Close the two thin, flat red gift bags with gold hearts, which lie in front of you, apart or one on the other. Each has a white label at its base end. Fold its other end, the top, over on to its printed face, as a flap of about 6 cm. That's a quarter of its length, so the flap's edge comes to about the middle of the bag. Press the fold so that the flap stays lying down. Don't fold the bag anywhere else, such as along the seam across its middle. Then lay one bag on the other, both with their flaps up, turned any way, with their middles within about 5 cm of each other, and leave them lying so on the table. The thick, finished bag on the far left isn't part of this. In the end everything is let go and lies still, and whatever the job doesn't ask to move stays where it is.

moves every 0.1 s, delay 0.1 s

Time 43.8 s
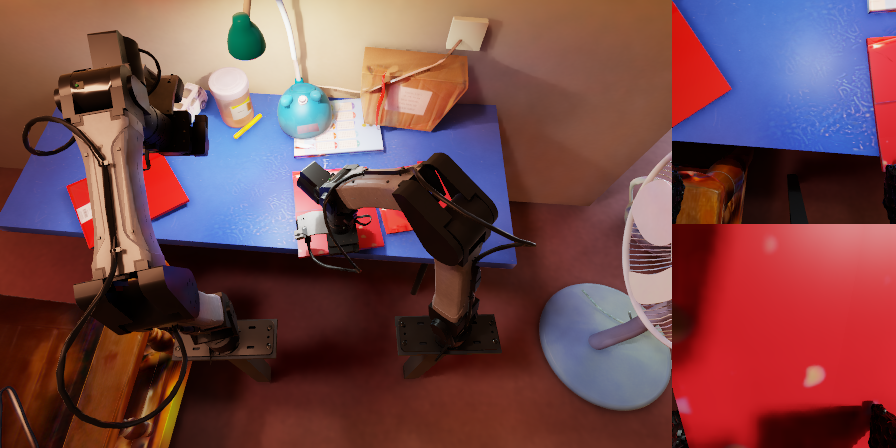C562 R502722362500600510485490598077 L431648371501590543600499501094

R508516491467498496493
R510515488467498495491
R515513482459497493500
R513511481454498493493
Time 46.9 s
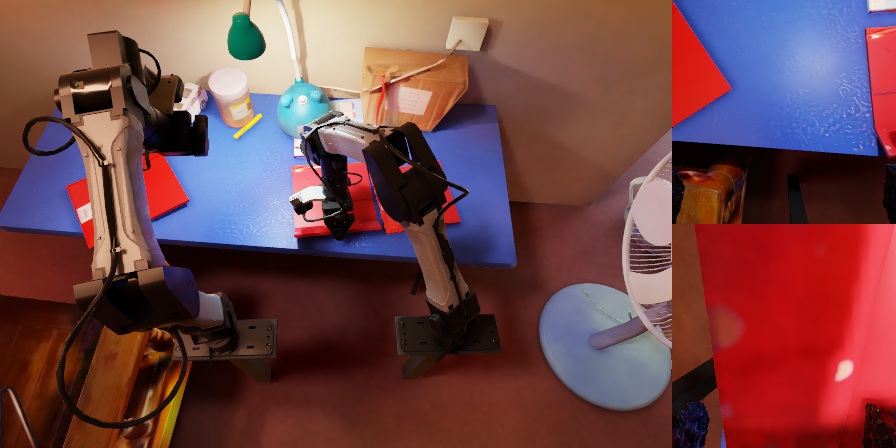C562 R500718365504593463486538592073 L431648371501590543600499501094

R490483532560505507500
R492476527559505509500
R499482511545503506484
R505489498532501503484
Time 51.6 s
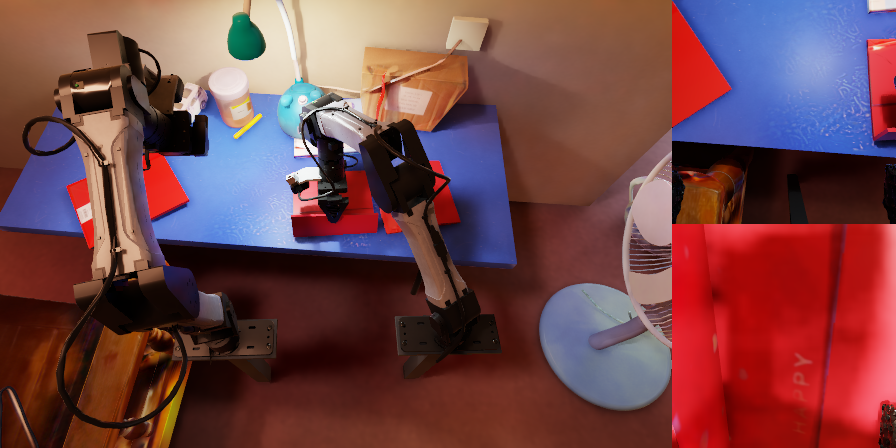C562 R497718378502592461494539592086 L431648371501590543600499501094

R504536506504499498479
R505537507506499498482
R505537505507499497479
R506536502508499496488
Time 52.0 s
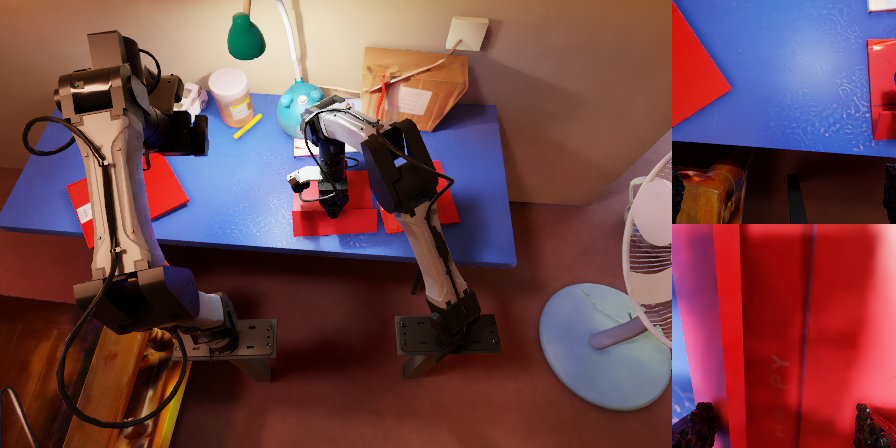C562 R497719380500594467493533594062 L431648371501590543600499501094

R507535498509499496492
R509534494509500495500
R509534492509500494500
R509532491508500493500
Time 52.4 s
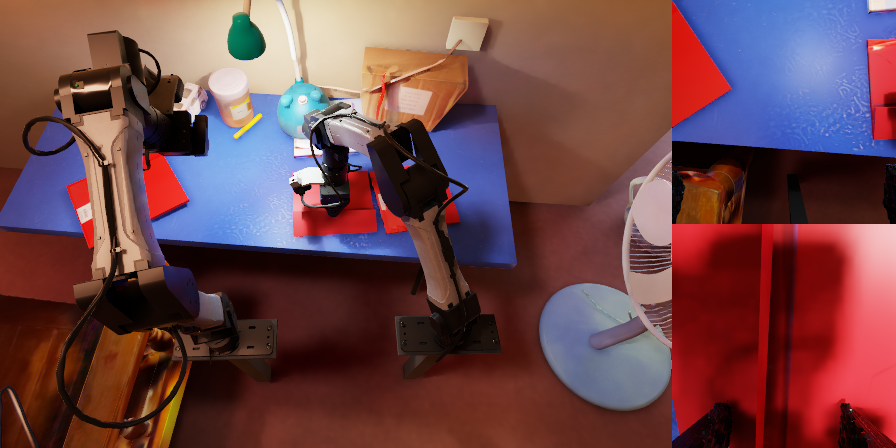C562 R497721381495598478492521597051 L431648371501590543600499501094

R510531491506500493500
R511529491508500493500
R511528490512500493500
R511529490509500492500
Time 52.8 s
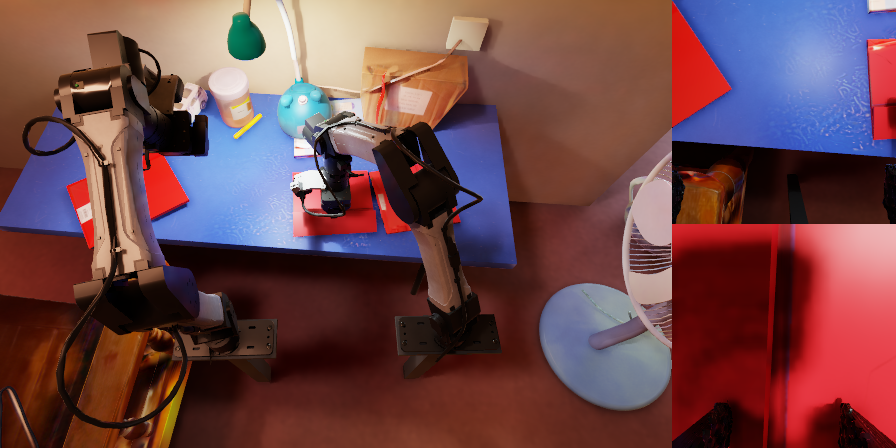C562 R497721381493599490493510599051 L431648371501590543600499501094

R511529490504500491500
R511529490499500491500
R511529490498500491500
R500500500500500500500
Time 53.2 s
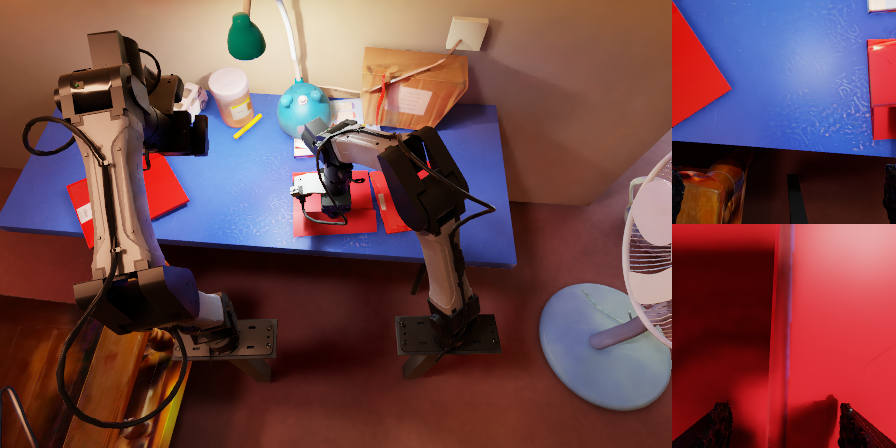C562 R497720381493600498493502600051 L431648371501590543600499501094

hold
R501501499
R501501498
R501500498
R500499498
R500498498
R501497498
R501496499
R501495499
R500494498
R500494498
R500494498
R501494499
R501494499
R500494498
R500494498
R500494498
R501494499
R501494499
R503489501501501497509
R505485504503503496510
R504478497511503492517
R500472492520504490512
R496474483517501494524
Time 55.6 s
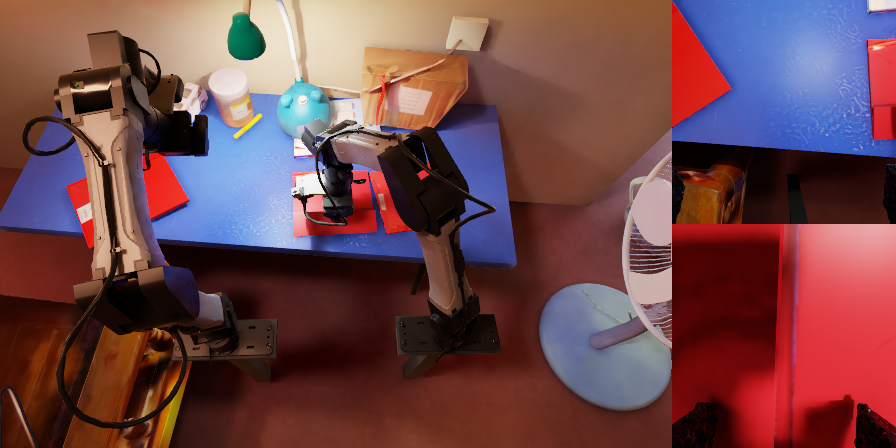C562 R500720379499600499494501600068 L431648371501590543600499501094

R489476483514499501519
R490486499511501505509
R494497509510502505500
R493500513509502504500
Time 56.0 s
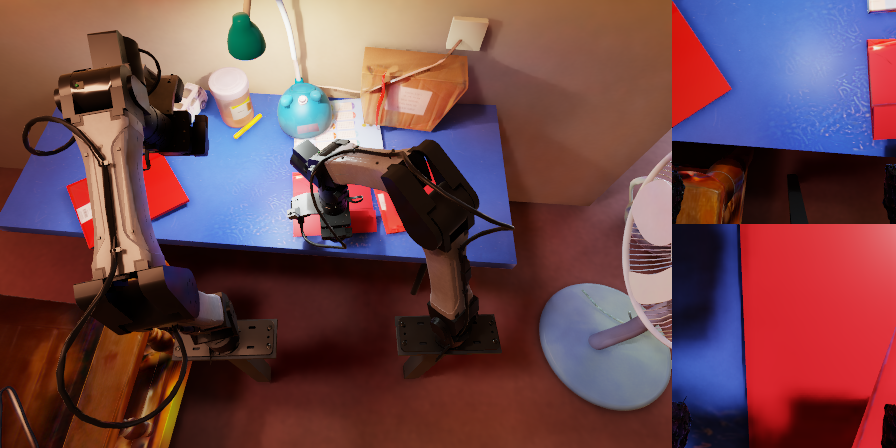C562 R499719369503600504491497600089 L431648371501590543600499501094

R492501514509501504500
R492500514508501504500
R494502511507501503500
R496504508506501502500
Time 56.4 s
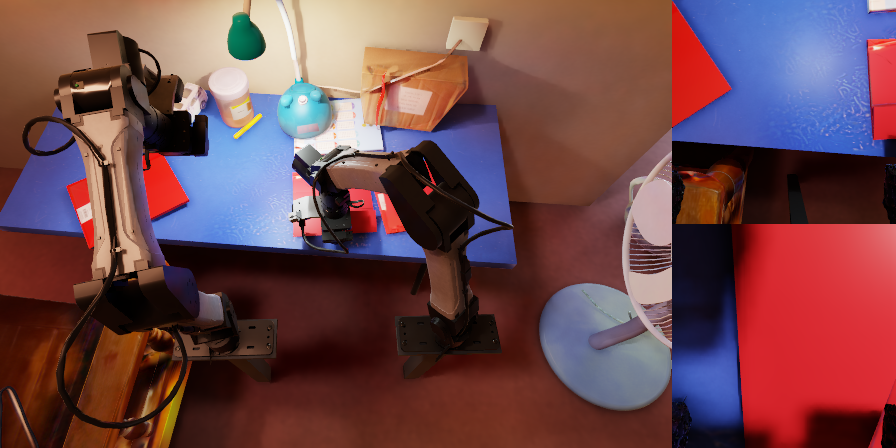C562 R499722369502600505491495599089 L431648371501590543600499501094

R499506505505501501500
R500505504504501500500
R500505505504501500500
R500506505504501500500
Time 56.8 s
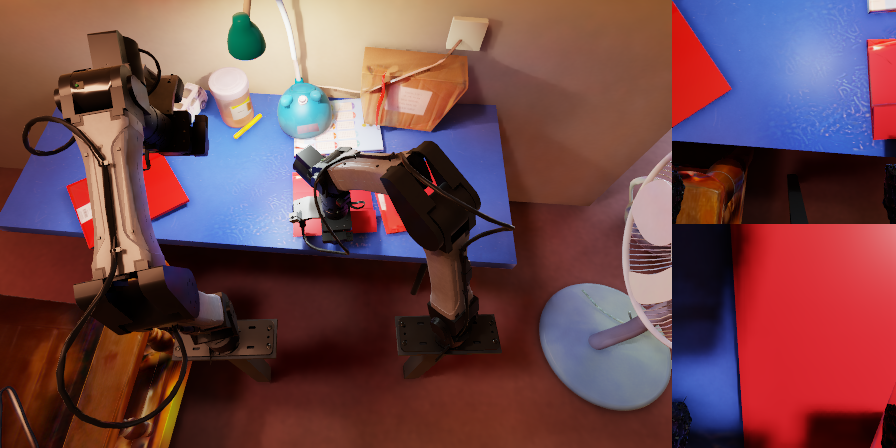C562 R499722369501600506491494599089 L431648371501590543600499501094

R500506505504501500500
R500506504504501500500
R500506504503501500500
R500506505503501500500
R500506504503501500500
R500506504503501500460
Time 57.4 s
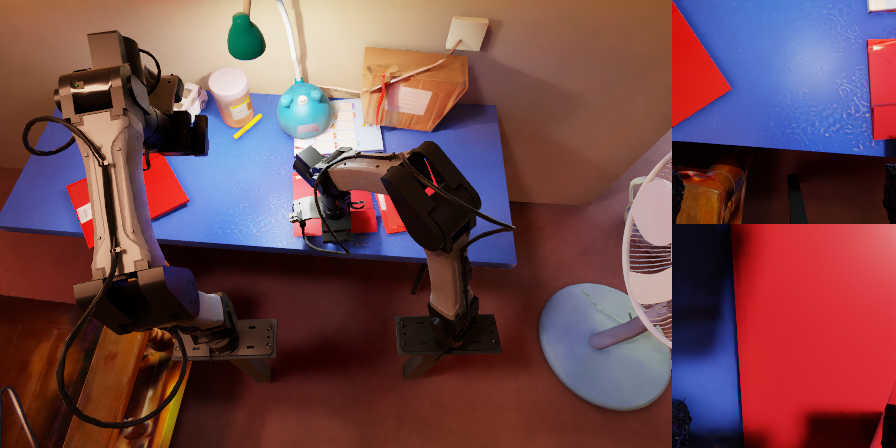C562 R499722369501600507491494599089 L431648371501590543600499501094

R500506504503501500460
R499504507504501500476
R499503507504501500489
R499503506504501499489
